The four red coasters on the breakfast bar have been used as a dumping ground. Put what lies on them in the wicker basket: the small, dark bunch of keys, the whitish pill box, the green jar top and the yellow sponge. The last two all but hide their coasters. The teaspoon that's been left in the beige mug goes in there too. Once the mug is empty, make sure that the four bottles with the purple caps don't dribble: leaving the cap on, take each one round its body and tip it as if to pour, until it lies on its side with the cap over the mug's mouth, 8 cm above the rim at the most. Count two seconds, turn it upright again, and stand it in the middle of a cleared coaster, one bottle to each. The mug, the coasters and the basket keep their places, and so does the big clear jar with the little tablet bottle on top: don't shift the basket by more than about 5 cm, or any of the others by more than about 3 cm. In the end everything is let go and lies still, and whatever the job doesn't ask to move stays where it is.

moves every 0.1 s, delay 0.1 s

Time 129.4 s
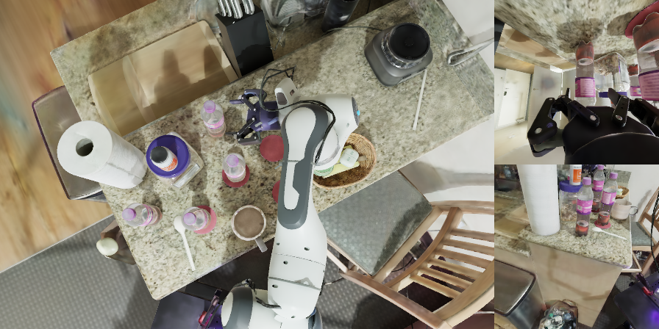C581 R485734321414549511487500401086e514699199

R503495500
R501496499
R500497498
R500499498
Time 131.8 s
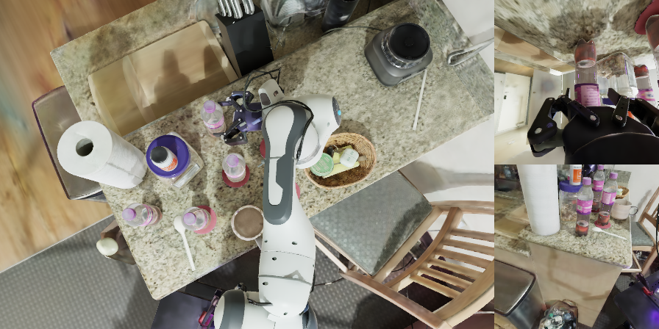C581 R476740322415551510486497401086e510695198

R487502505503500502500
R489500505503500501500
R491499504503500501500
R493498504503500502500
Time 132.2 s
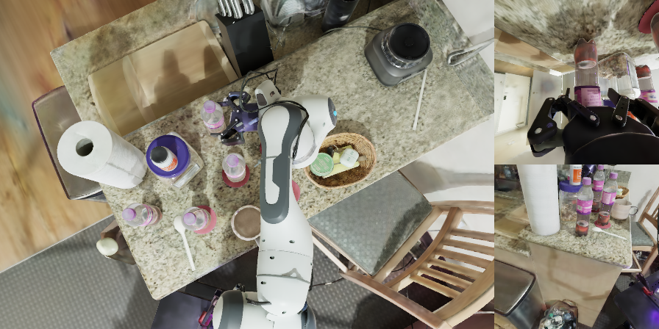C581 R475741322415552510486497401086e510695198

R495497504503500502500
R495497504503500502500
R495497504503500502500
R495498504503500502500
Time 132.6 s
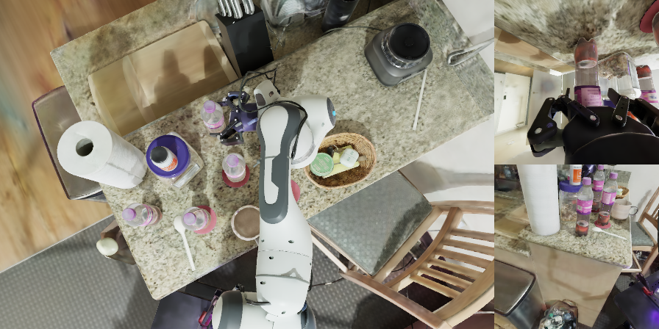C581 R474741322415551511486498401086e509695198

R496498503
R498499502
hold
hold
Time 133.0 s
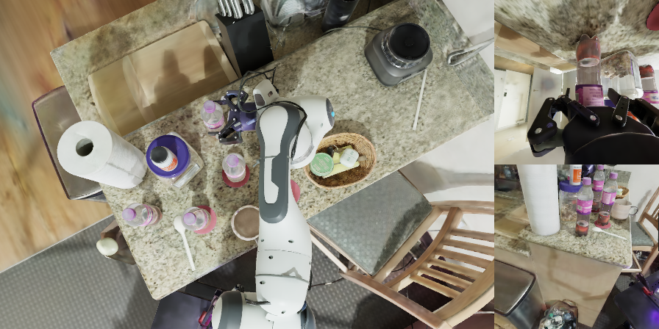C581 R473741323414550512486500401086e509695198

hold
hold
R500500500500500500460
R500499500500500500460
R500499500500500500460
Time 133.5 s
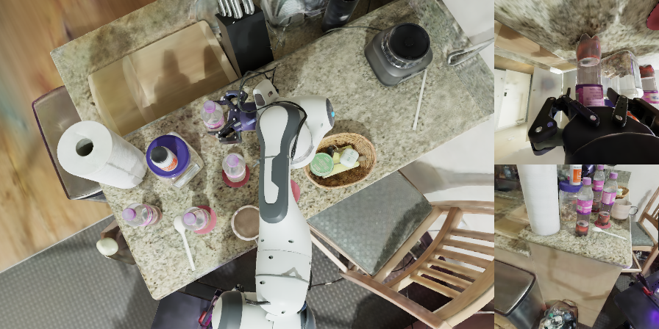C581 R473741323414550512486500401084e509695198

R500499500500500500460
R500500500500500500460
R500500500500500500460
R503491502501500499460
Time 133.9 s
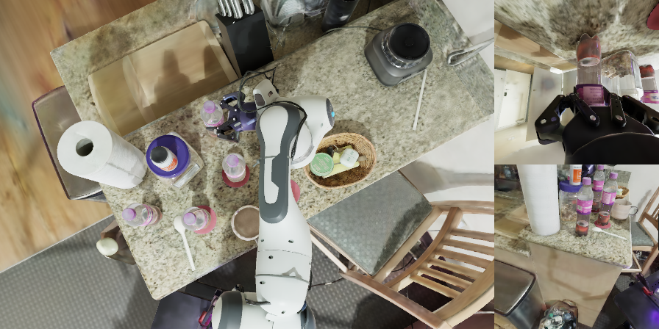C581 R473740323414550512486500401059e509695198

R506483503502501498460
R517479508506503493490
R528477513509505489490
R540480511512507485490
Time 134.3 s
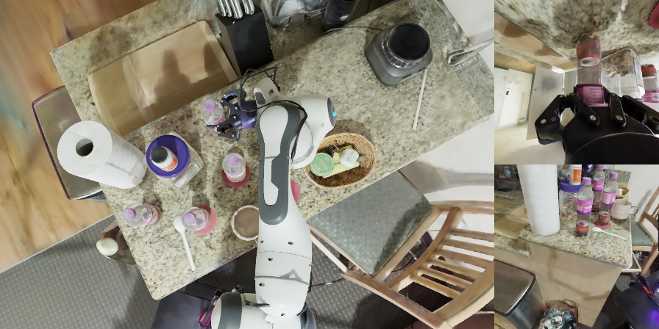C581 R474737325415551515484503401059e509693197

R547483508513507482490
R538490501509505485490
R538491492508505485490
R540491486509505485490
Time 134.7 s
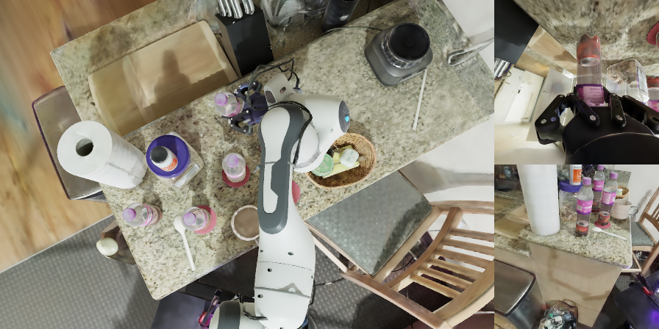C581 R485732329424559527479517404059e509687194

R538493484508505486490
R538491475508504485490
R538490469507504485490
R539489464507504484490
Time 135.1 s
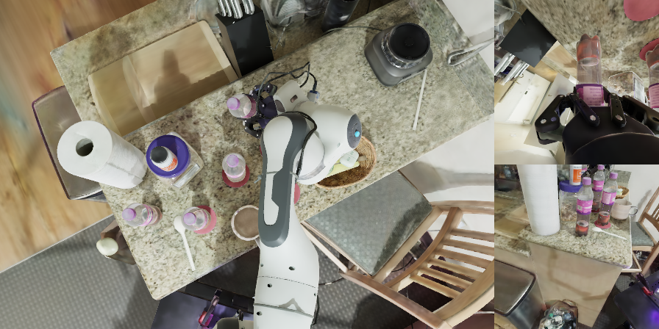C581 R496729328434565538476530408059e508678188

R527491470505503488490
R526492466505503488490
R526492464505503487490
R529492461506504486490
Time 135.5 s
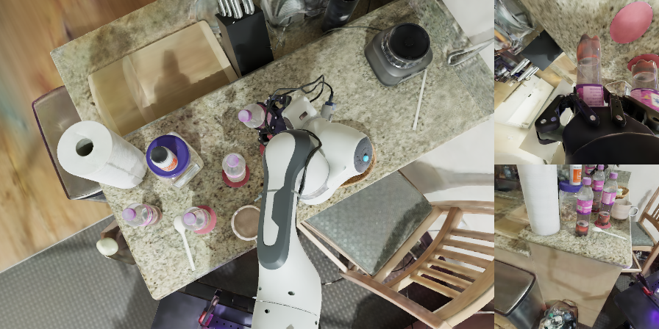C581 R508726321445570546476541412059e506666177

R522492467504503489490
R521492464505503488490
R521493461506503486490
R522493459507503485490
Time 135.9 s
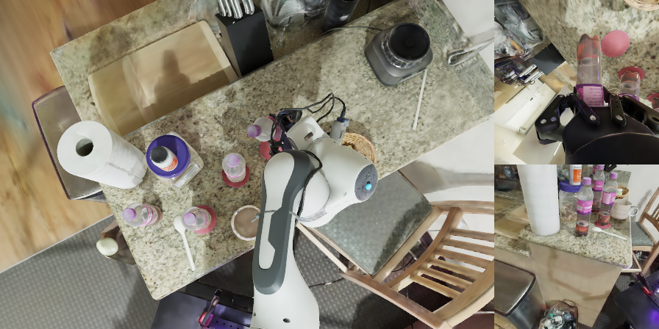C581 R516725312456573553478548415059e502659167

R521494453507504483490
R519495450508504482490
R513496455507504484490
R508499453507504483490
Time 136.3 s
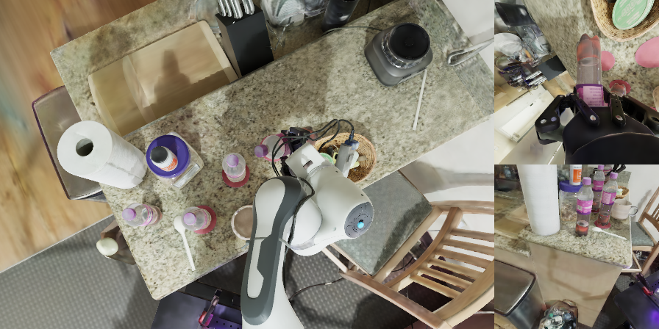C581 R523724302469575559483557419059e497653157

R506501453508504482490
R502500462507503485490
R497502460506503483490
R495503460506504481490
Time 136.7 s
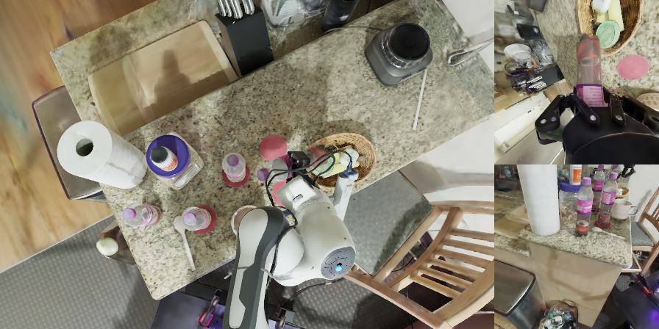C581 R528727289486574565489564424059e490648145

R493500469505503484490
R490502467505503483490
R490503466505503481490
R490500474504502485490
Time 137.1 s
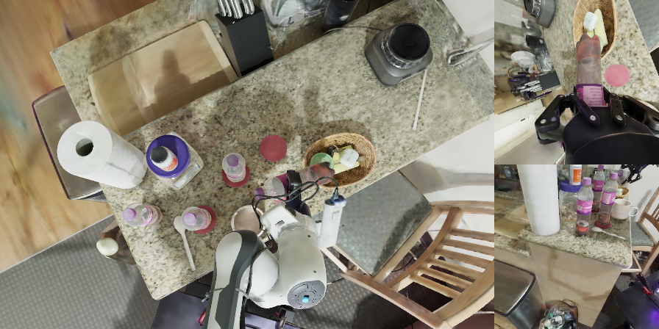C581 R529730278502573568497568427059e484646135

R488501475504502485490
R490499479504502485490
R491498481504502485490
R490496489503501489490
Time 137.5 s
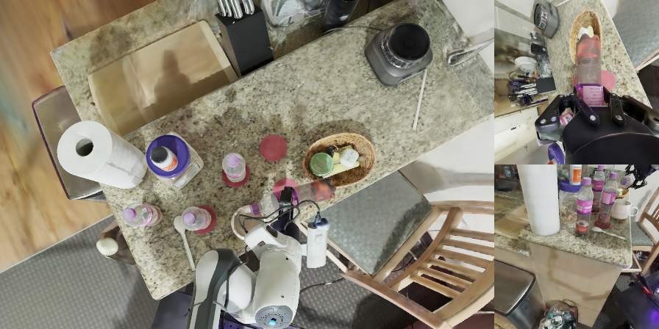C581 R528734266520569570507570429059e479646129

R492495493503501490490
R495493496503501492490
R496493498503501492490
R495493500503501494490
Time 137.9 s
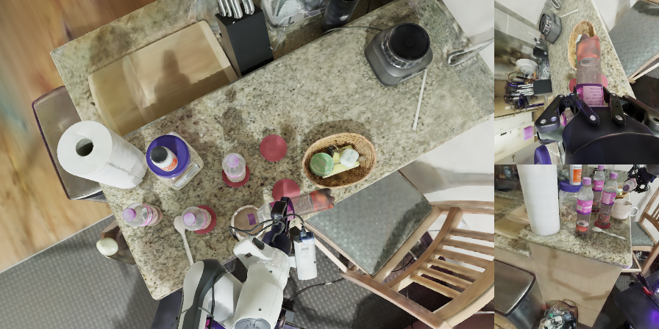C581 R527737260529565570514570430059e475647127

R494493503503500495490
R494492504504500495490
R494492505504500495490
R493493506504500495490
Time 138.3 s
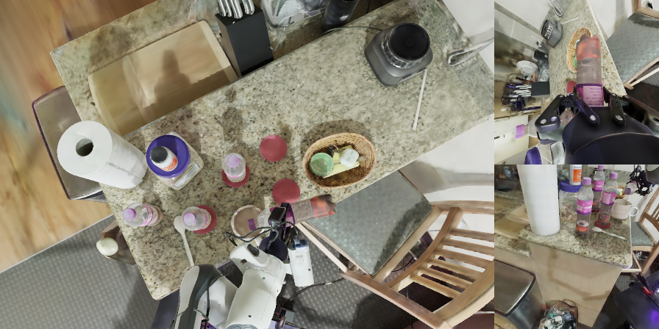C581 R528738257535562570519569430059e474647127

R491493509503500497490
R492492512
R493490514503500501490
R494489515503500502490
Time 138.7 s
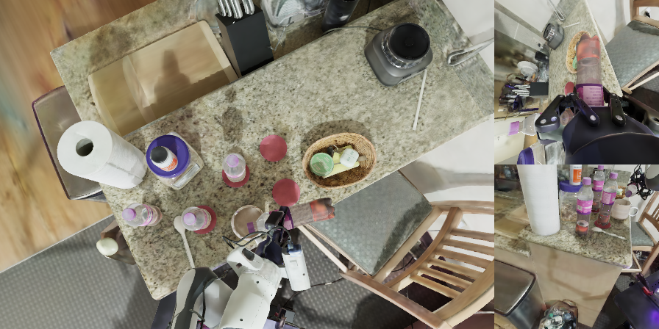C581 R528739255538560571522568430059e473647127

R494489515503500502490
R493489515503500503490
R494489515503499502490
R495491512502499502490
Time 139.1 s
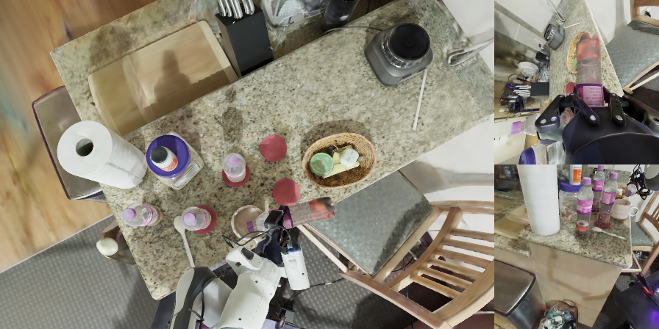C581 R527738256538559571521569431059e472647127

R497495509
R498500505
R498503503
R500504501
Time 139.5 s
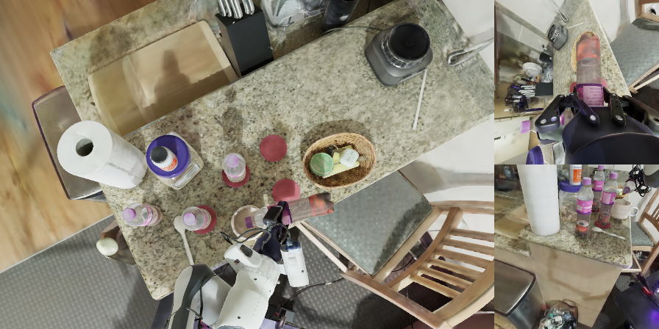C581 R526735259537558573521571433059e472647128

R501504500
R501503500
R502502500
hold
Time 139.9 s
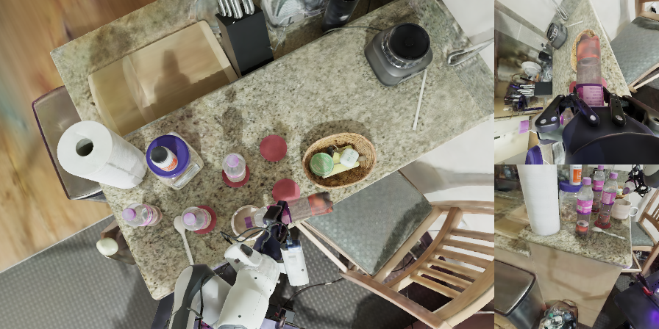C581 R526736259536559572521570432059e472647128

hold
hold
hold
hold
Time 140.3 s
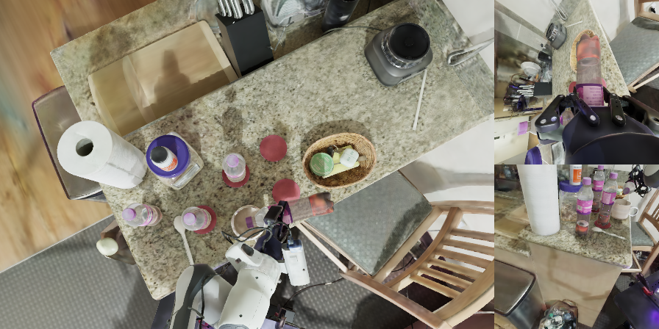C581 R527736259536559572521570432059e473647128

hold
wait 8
R499498504500501504490
R499496509500501508490
R499491516501503515490
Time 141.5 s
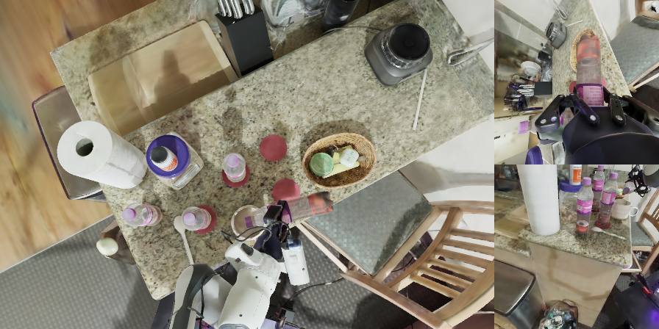C581 R526736259535560572520570432059e473647128

R499486522501504520490
R497482527501504523490
R496480529501504525490
R496480530501505526490
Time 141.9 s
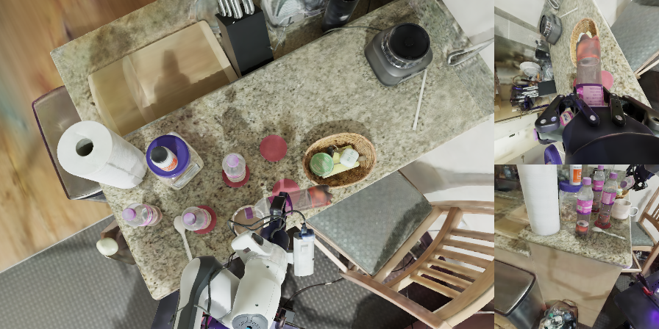C581 R525733265525565571505573431059e474647128

R497481530500505527490
R497482530499505527490
R497483531499504527490
R497484532499504527490
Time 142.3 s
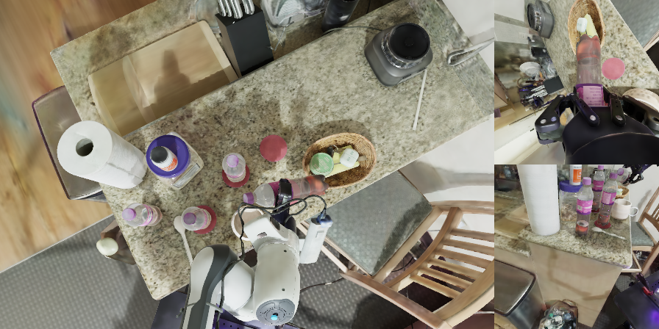C581 R523727273510570570484571431059e476647129

R496485533498504527490
R495487535498504528490
R493489536497504528490
R492492538497504528490
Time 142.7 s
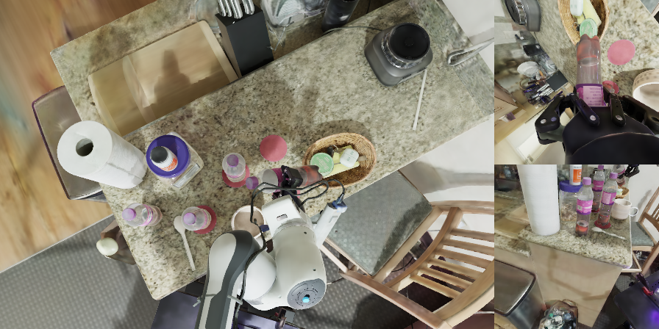C581 R522723280496572569466564431059e480646133

R491494539497503528490
R491497540497503528490
R492500541497503529490
R494503540497502529490
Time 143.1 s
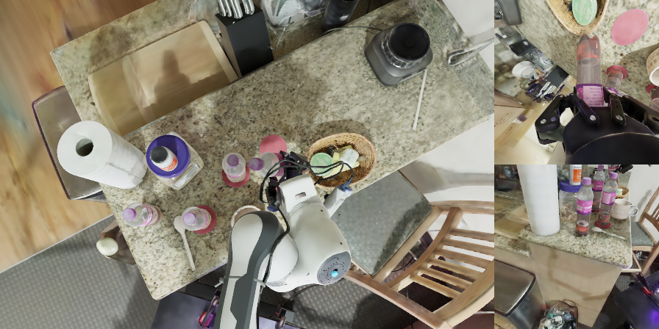C581 R519721290477571566447548430059e488648142

R495506539496502529490
R498508538496502529490
R499510537496502529490
R500511536497502528490
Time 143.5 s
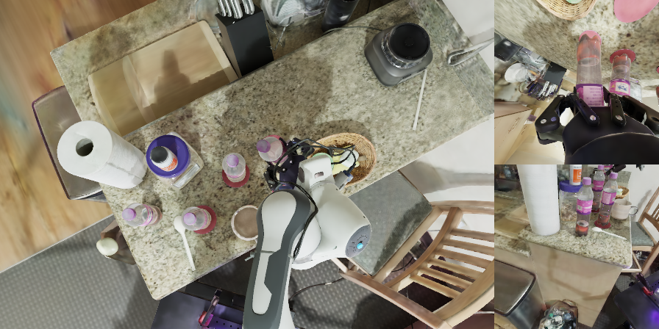C581 R517724299460566564435529430059e496651153

R501512533497502527490
R501507526498501521490
R501506521499501518490
R500504518499501516490
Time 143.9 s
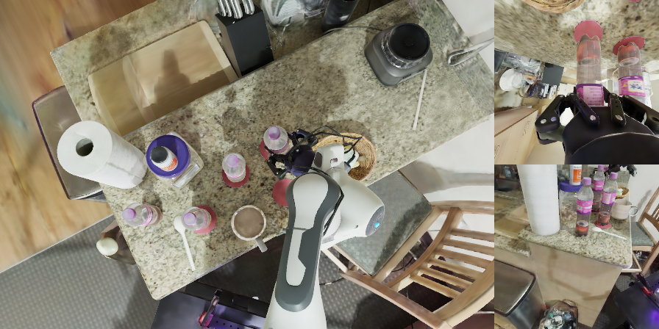C581 R518728305448559562430513430059e504656161

R499503515499501514490
R498500512500500511490
R498500509500500509490
R497500506501500507490
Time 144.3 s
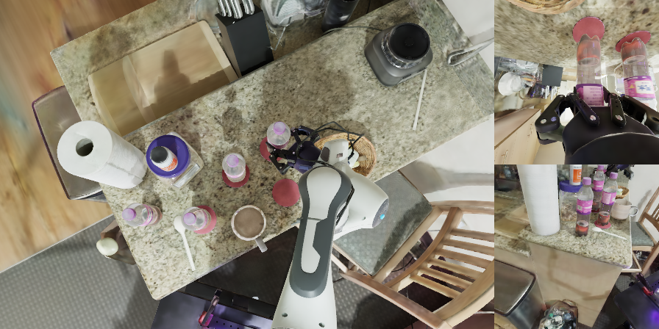C581 R519732309442554562429503430059e509660166

R497501505501500506490
R496502504501500505490
R496503503501500504490
R496501503501500504490
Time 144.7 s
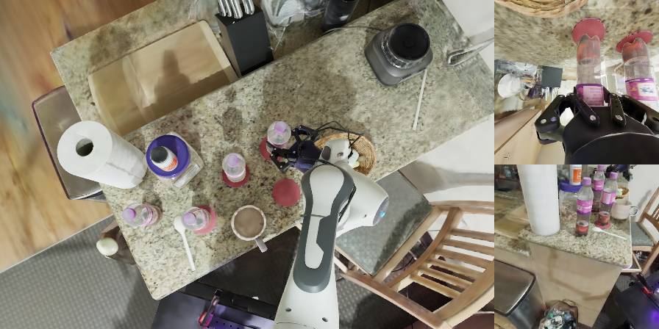C581 R519734310441553561428501430059e510661168

R496498503502500504490
R496496503502500503490
R496495503502500503490
R497495503502500503490
